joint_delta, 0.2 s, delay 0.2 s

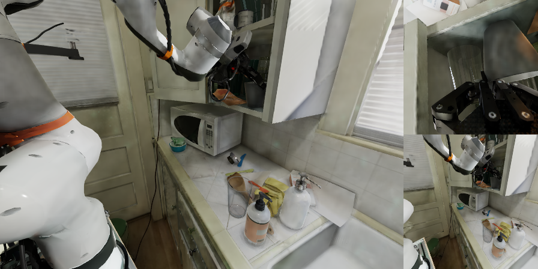R joints -31 -13 26 -125 -45 157 75, 651 -68 457, 68 -41 -61, 61 77 16, 10. Camera 16 -365 511, 66 66 -37, 71 -71 0

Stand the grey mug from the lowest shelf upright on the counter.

R511462499490554478512490
